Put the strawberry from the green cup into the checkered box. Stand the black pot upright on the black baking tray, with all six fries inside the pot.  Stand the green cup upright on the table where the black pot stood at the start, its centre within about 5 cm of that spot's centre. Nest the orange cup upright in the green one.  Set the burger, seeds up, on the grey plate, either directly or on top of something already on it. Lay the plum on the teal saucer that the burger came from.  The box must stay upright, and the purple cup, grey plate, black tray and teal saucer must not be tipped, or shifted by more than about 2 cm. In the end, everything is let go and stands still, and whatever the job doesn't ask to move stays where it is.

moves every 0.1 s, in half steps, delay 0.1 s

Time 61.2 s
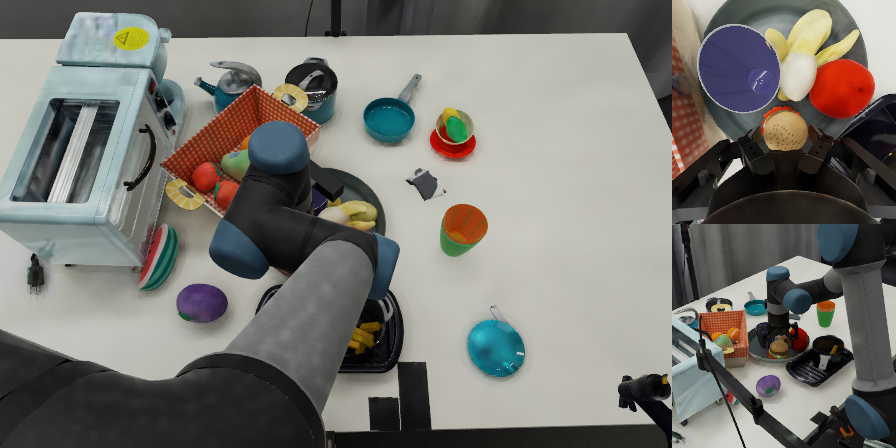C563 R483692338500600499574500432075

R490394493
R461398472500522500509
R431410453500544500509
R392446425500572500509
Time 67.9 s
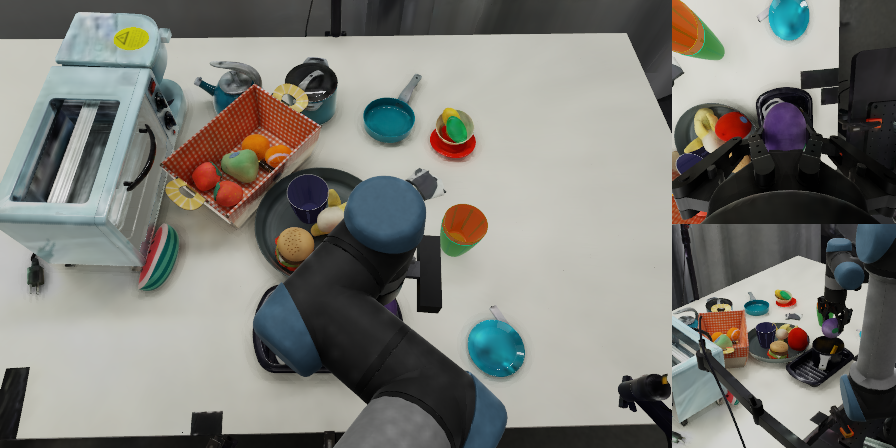C563 R517668301500600500491500400055

R739494461
R738500463
R738506463
R709540467
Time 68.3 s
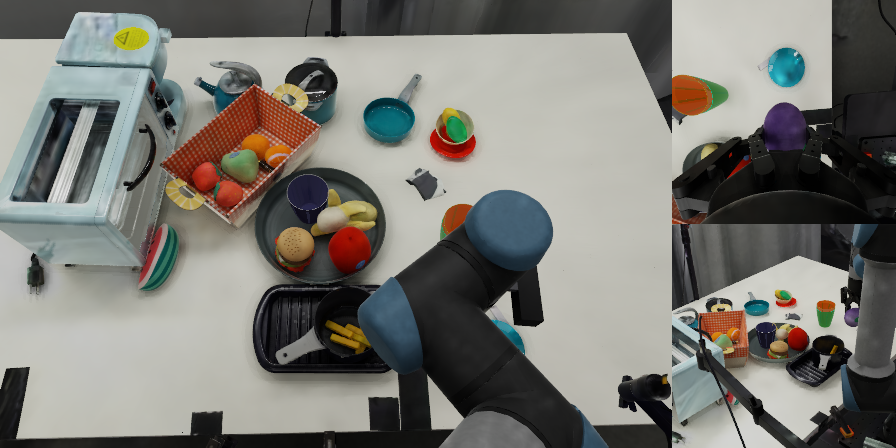C563 R545668297500600500491500400055

R681574471
R628610479
R583638487
R548630492
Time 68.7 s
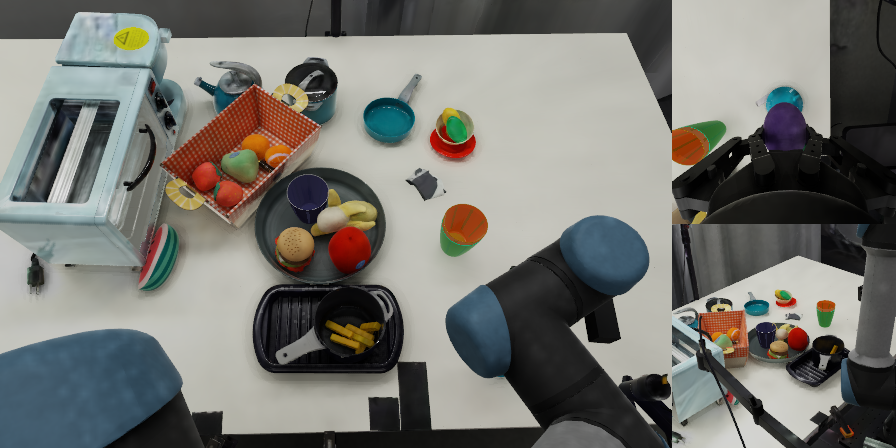C563 R567676294500600500491500400055

R525616496
R513590498
R507566498
R504542498
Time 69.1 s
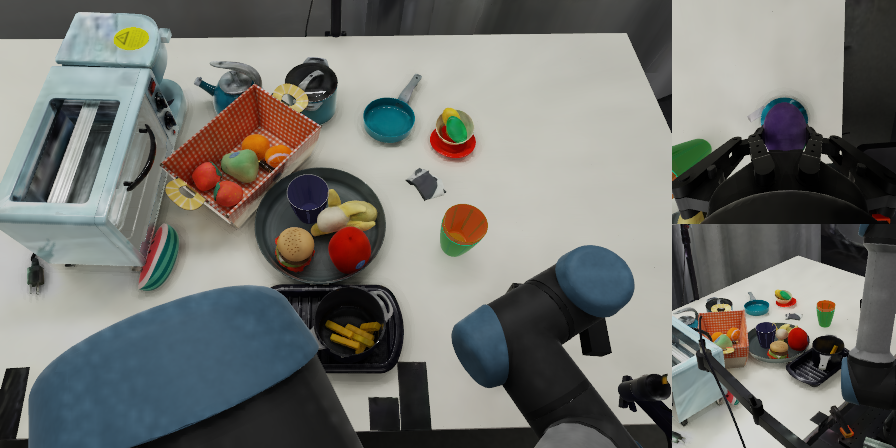C563 R571690293500600500491500400055

R503524500
R503512500
R503504500
hold
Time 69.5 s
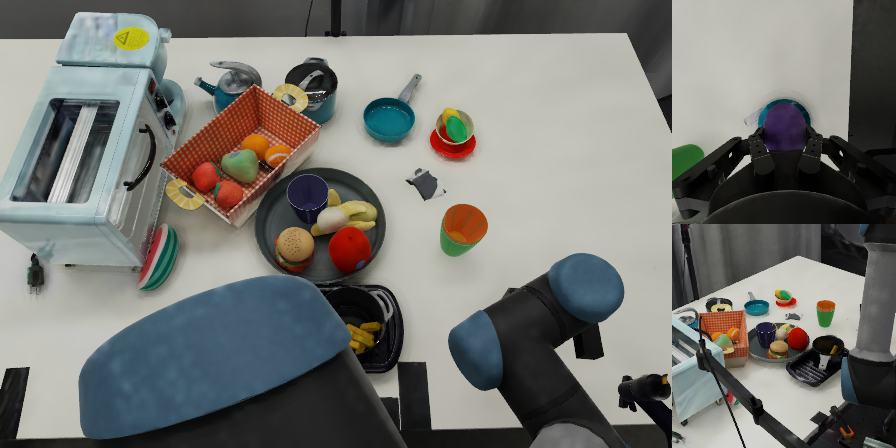C563 R571695293500600500491500400055

hold
hold
R501498499500500500530
R500498500500500500530
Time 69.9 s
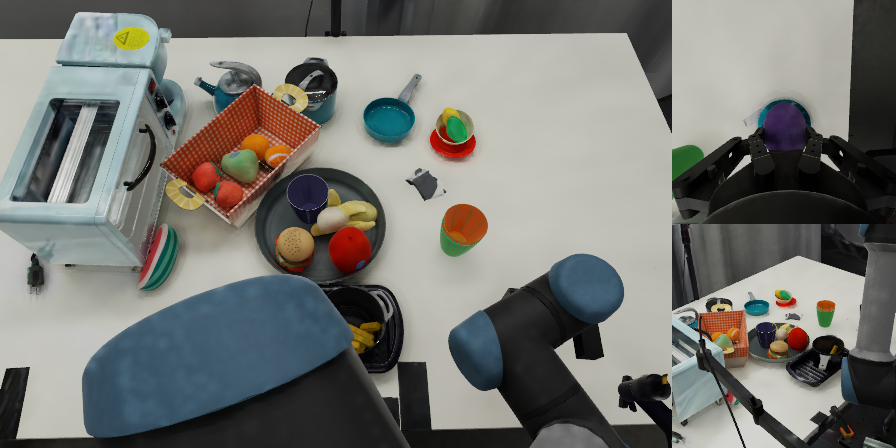C563 R571695293500600500491500400055

R500498500500500500530
R500498500500500500530
R500498500500500500527
R500498500500500500513
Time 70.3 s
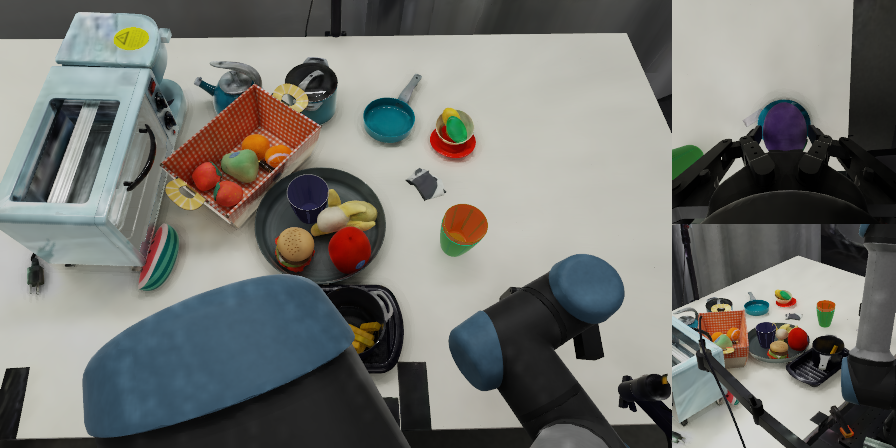C563 R571695293500600500491500400078

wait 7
R501482501
R501464501
R501414501
R500368500
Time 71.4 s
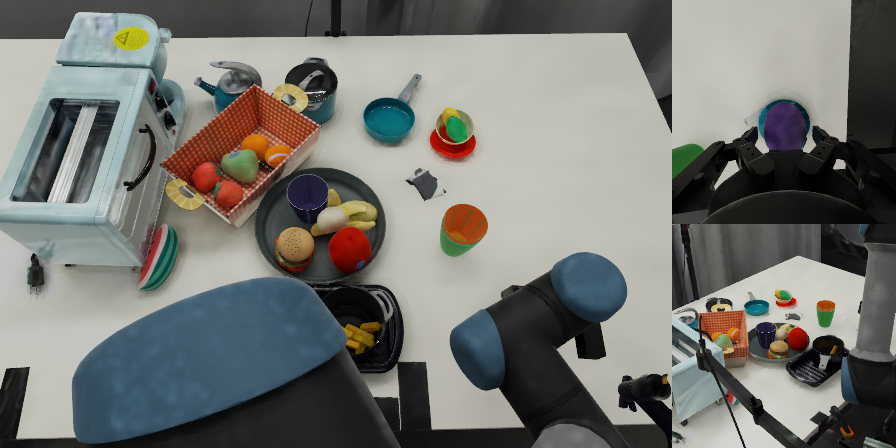C563 R571693293500600500491500400085

R500346500
R499336499
R499360499
R499388499
